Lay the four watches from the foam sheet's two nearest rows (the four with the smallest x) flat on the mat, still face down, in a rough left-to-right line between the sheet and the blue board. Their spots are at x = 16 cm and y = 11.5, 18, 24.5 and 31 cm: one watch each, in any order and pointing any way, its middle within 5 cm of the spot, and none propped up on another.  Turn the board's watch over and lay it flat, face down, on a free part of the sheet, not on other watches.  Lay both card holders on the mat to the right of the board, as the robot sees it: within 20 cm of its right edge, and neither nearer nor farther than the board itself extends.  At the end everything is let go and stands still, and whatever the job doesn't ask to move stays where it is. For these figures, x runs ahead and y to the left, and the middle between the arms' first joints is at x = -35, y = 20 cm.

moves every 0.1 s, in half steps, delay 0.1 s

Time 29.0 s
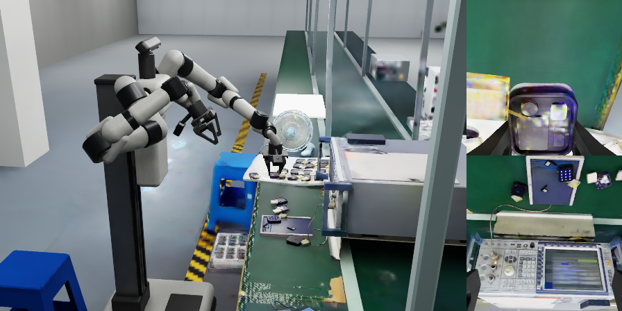C520 R489628628556583494508501600089e401623594 L546698711499600501400499494039e486618764

L520512378497488500490
L511532427497492500490
L503548465
L497550497
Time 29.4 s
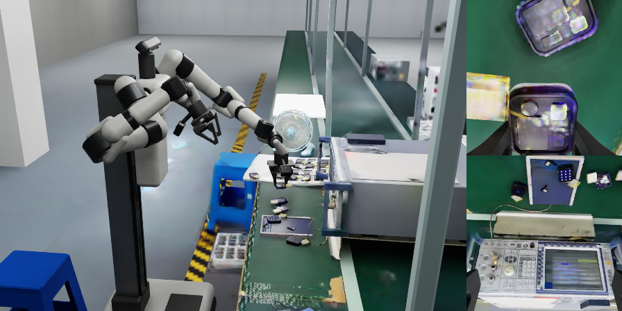C520 R489628628556583494508501600089e401623594 L549701694500600499400500490039e491623749

L498542507
L503520503
L503512494
L503508494
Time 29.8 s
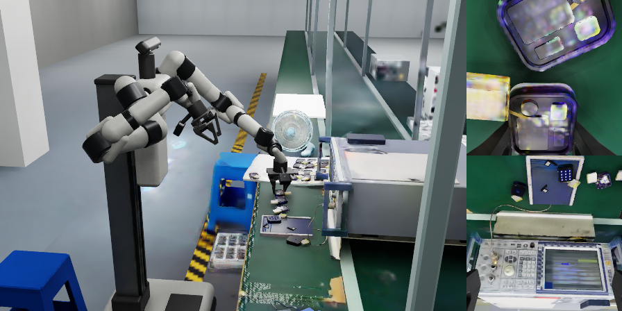C520 R489628628556583494508501600089e401623594 L549709695500600500401500489039e490627747

L501510499
L500504500
L503500500
hold
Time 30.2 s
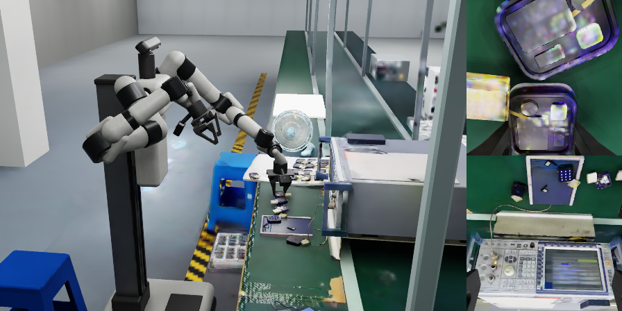C520 R489628628556583494508501600089e401623594 L549710695499600500401499489039e489628747

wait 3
L501498499500500500518
L501496501500500500518
L500476500500500500514
L500456500
